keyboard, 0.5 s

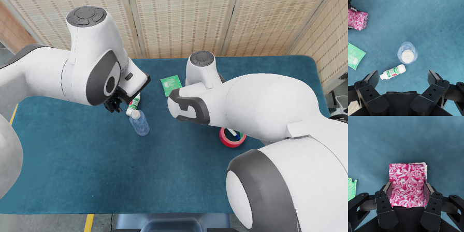R 68 810 376, 0 100 0, 51 0 -86, 53. L -162 592 302, 0 100 0, -62 0 -79, 85. Camera 843, -2 92 38, 100 3 0

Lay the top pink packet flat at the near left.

R> a1 r16 s2 x40
